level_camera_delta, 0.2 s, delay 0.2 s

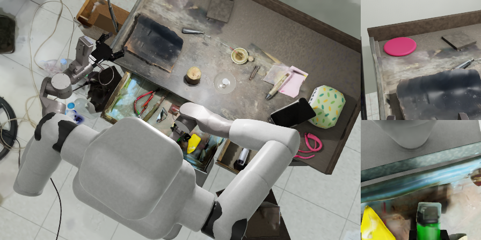R 0 1308 131, -13 98 -14, -74 0 67, 25. L -228 1096 457, 66 29 70, 72 2 -69, 70. Camera 1259, 0 99 15, 100 0 0

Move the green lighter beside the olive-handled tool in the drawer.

R445505537501484501475
